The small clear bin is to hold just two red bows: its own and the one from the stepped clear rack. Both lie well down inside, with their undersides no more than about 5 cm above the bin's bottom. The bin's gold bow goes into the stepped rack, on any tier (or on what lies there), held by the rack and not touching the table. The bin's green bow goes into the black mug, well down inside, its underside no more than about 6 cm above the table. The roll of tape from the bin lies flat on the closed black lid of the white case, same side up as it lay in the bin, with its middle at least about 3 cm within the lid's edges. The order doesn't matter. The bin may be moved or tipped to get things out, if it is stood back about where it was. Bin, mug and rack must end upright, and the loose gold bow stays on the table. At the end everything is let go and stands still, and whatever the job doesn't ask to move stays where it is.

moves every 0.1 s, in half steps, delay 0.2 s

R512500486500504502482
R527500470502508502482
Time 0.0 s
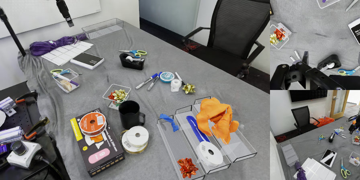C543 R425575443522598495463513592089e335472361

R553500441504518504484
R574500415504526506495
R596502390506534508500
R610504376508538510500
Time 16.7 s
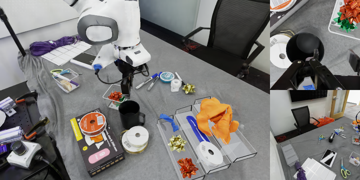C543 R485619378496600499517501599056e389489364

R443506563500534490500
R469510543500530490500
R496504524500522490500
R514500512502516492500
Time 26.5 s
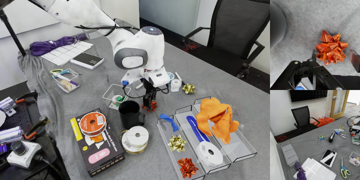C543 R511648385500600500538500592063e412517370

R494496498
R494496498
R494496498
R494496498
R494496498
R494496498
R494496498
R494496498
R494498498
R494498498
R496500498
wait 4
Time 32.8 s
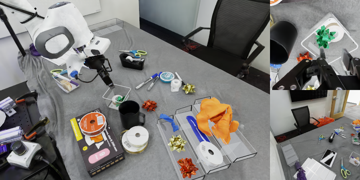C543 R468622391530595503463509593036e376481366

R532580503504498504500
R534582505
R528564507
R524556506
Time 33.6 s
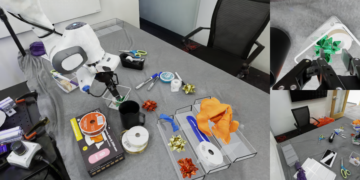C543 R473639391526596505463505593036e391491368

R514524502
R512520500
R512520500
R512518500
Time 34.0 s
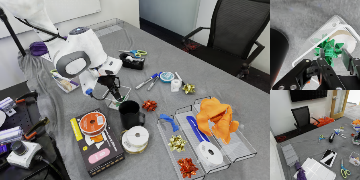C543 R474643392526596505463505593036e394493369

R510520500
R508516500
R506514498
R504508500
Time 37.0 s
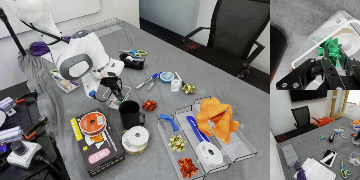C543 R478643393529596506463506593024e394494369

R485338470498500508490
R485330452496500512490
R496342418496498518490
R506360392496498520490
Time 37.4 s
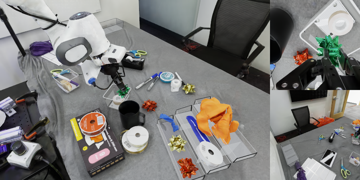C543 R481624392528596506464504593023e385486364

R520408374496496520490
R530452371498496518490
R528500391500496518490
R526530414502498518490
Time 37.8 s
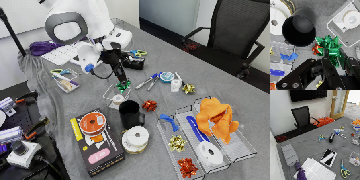C543 R484609377521598504464503593023e376480359

R519540446502498514490
R515538470502498512490
R508522488502498508490
R502504494500498506490
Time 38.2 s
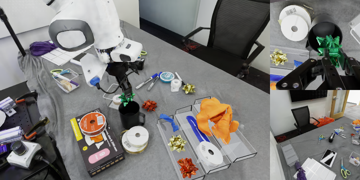C543 R488614364514599504464501593023e381483355

R500490496
R496484494
R494484494
R492486494
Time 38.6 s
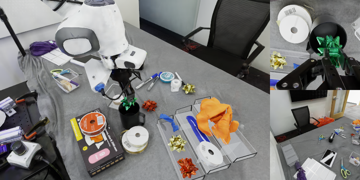C543 R489616364513599505464500593022e384485354

R494486494
R494488496
R494490496
R494492496
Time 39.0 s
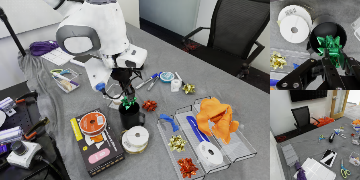C543 R489615363512599505463500593022e384485354

R494496498
R496500500
R496502502
R496504502
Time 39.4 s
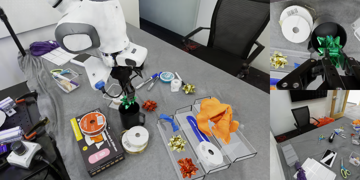C543 R488614363511599505463500593022e383484354

R496504502
R496502502
hold
hold
hold
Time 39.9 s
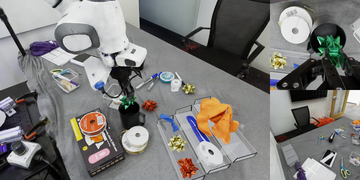C543 R488614363511599505463500593022e383484354

hold
R500516500
R500532502
R500552502
R506568502
R510576502
R514576500
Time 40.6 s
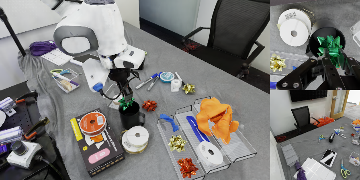C543 R486617363510599504462500592022e384485354

R516562498
R516552496
R516542494
R518536494
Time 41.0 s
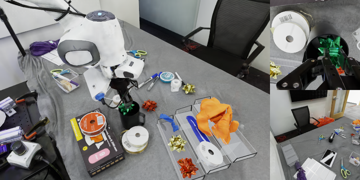C543 R485625363510599505461499592022e388487353

R518532494
R518532494
R518534494
R516536494
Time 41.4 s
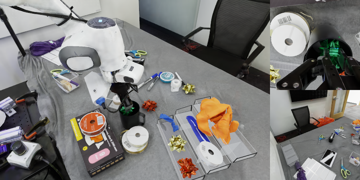C543 R485629363510599505461499592022e390489352

R516534494
R516528496
R518522496
R518518496
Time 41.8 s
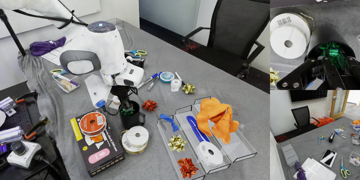C543 R485631362511599505461499592022e392490352

R518516496
R516516498500504498525
R514512502500502498525
R510506502500502500525
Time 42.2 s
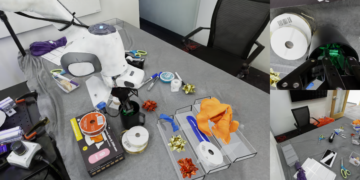C543 R486633362511599505462500592022e393491352

R506500502500500500516
R502496500500500500506
R498496500
R496496498
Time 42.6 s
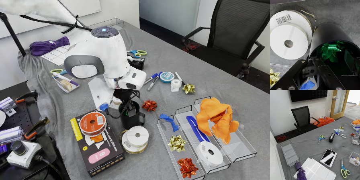C543 R488634362512599505463500593047e394493352

R494498500
R494498500
R494498500
R494498500
R494498500
R494498500
R494498500
R494498500
R494498500
R494498500
R496496500
R496496498
R498496498
R498496500
R498498500
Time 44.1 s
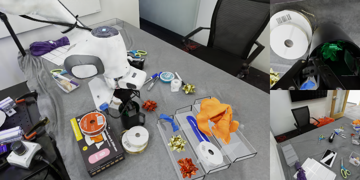C543 R488634362512599505463500593047e394492352

hold
R500486500
R500474500
R500458500
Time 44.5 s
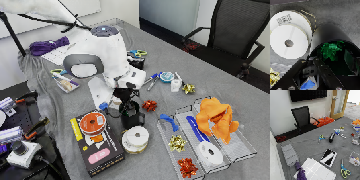C543 R487634362511599505463500593047e394492352

R500448500
R498440502
R498436504
R498444506
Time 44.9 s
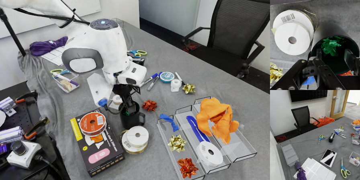C543 R488628361511599504462501593047e391490353

R498452508
R498472510
R498488510
R498498510
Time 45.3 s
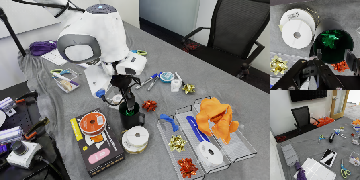C543 R488619361511599503462502593047e386486353

R500502510
R502502510
R504502508
R504502504
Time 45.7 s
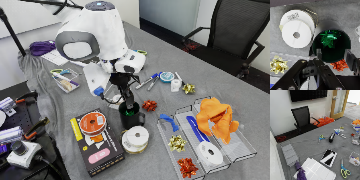C543 R487619361511599503463501593047e385485353

R504502502
R504502500
R504502500
R504502500
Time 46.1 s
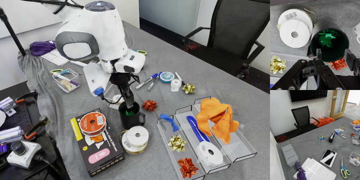C543 R487619362511599505463500593047e385485353

R504502500
R504502500
R504502500
R504502500
R504502500
R504502500
R504502500
R504502500
R504502500
R504500500
R504500500
R504500500
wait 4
R500496502496510498484
R500494504492518496484
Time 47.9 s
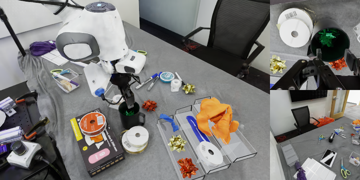C543 R487619362511599505462500593047e385486353

R498490510486538492487
R494486514480552490500
R490484522474568486500
R484480526472578481500
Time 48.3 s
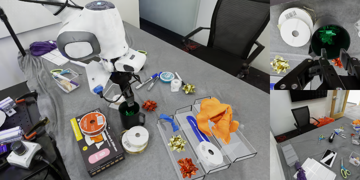C543 R489619363514599500475504597030e386486356

R479476528470584479500
R477474528468588477500
R476474526468592479500
R480474524466592479500
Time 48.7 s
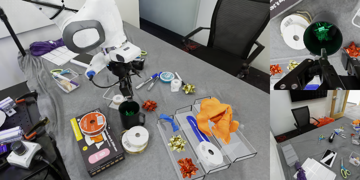C543 R489618369519596482511516598030e385486364

R488474522464592479500
R496480518464588477500
R504490514464588477500
R508498512462588477500
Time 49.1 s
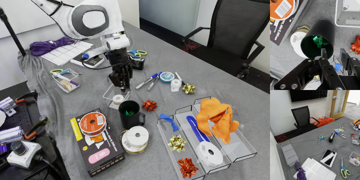C543 R485616375514592464549525584030e384486371

R510502512460588477500
R510504516462588477500
R508508522462590477500
R508510524464590477500
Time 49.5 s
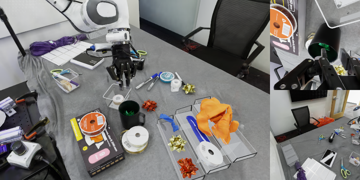C543 R484616379501583445583530547030e390494381

R510512524462590477500
R510514526462590477500
R510514524464582479500
R512514524466576481500
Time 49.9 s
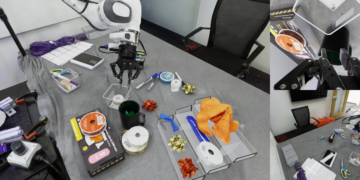C543 R483619382485576437596526508030e397504389

R512512520472558485500
R512508516476546488500
R508512510482530490500
R506516506486518494500
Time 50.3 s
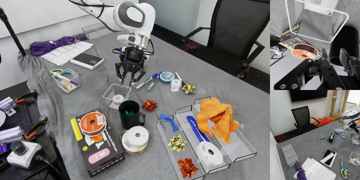C543 R483623386468570437594519473030e404519395

R502506502490512496500
R500496500492510496500
R500486498492508496500
R498480498494508496500
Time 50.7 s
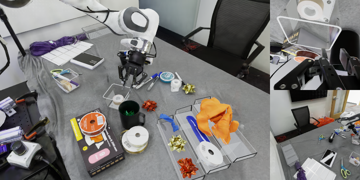C543 R484627387465569436593516466030e407526396

R496480498494508498500
R496480498494508498500
R496484498494506498500
R498490500496504498500
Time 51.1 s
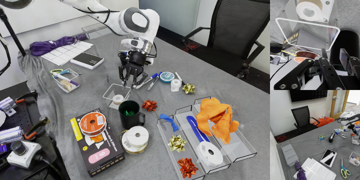C543 R484627387465568436592515465030e407527396

R498496500
hold
hold
hold
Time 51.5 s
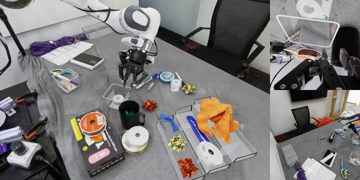C543 R484625386464568436591513462030e407527396

hold
hold
R496518494
R492532490
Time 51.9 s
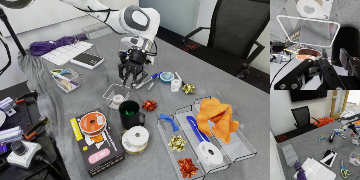C543 R484625387464567436592513462030e407527397

R492534490
R494540488500502500500
R498540490
R500538492
R504536494
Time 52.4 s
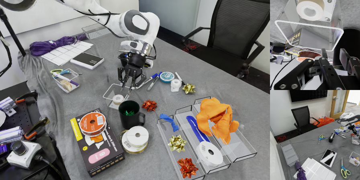C543 R482629385462566435591514461030e408529397

R506528496504500496500
R506524496506500496500
R508524498506500496500
R508526498506500496500
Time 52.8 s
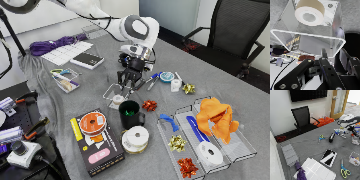C543 R481633385461565434591514460030e408531397

R506528498504498496500
R506526498504498496500
R506520498504498496500
R506514500504498496500
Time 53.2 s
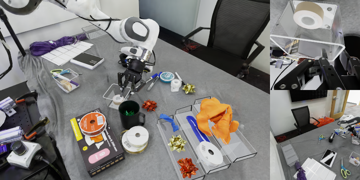C543 R481635384461565435591514460030e409532397

R508510500504498496500
R508508500506500496470
R508508500506500496470
R504506498504500498473
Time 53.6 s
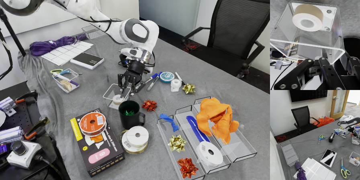C543 R482636384462566435591513460027e409532397

R500504498504500500483
R496504500502500500494
R496502502
R496502502
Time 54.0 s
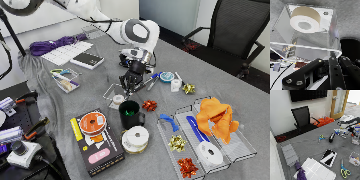C543 R483637384463567435591513461003e409532397

R496502502
R496502502
R496502502
R496502502
R496502502
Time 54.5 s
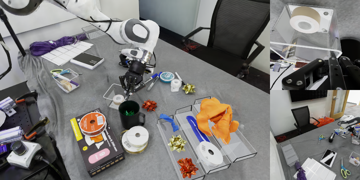C543 R483637384463567436591513461003e409532396

R496502502
hold
hold
hold
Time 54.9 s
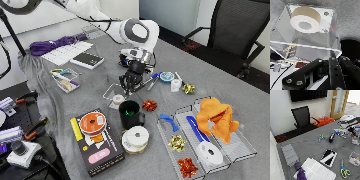C543 R482637384463568436591513461003e409531396

hold
R500484500
R498464502
R494452516502492500497
R491440528504486500497
R481442564510466502497
R468450593514450502497
R454458625518432504497
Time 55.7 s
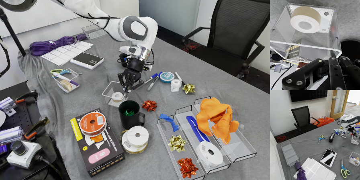C543 R481635388465570438592514463003e407527397

R441462643522422504497
R437464647524416504497
R439464643524414504497
R446464629522418504497
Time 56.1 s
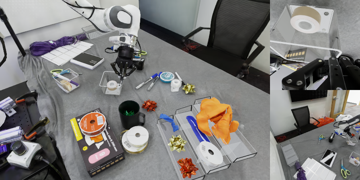C543 R475633411483578439598516494003e398516401

R454466617522422504497
R466470597518432504497
R476474584514442502497
R493482556514452504497
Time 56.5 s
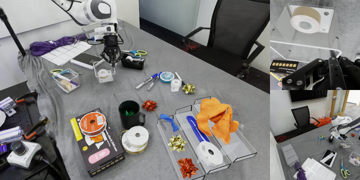C543 R464632437505586450592515535003e388506404

R505488536516456504497
R516492510530466515497
R522492492542476523497
R524490478553484533497
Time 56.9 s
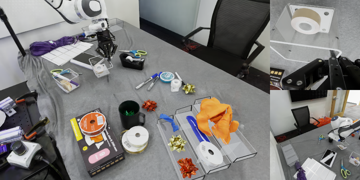C543 R458632451514592465580511559003e385501401

R527486472561488539497
R527492468563490539497
R525500470563490537497
R525514470563492537497
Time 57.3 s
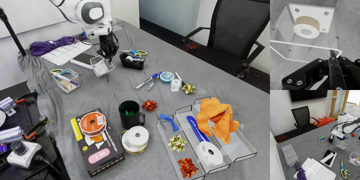C543 R460633450497600495575506566003e390498390

R525524472563492537497
R528530479563492537497
R530534483563494537497
R530530487561494539497
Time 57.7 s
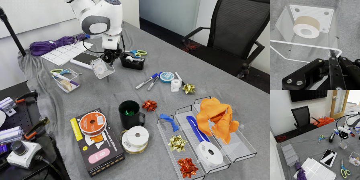C543 R460633446481596522574499568003e397499377

R536522491561494539497
R538514497555496537497
R536508503551496533497
R532504507547496531497
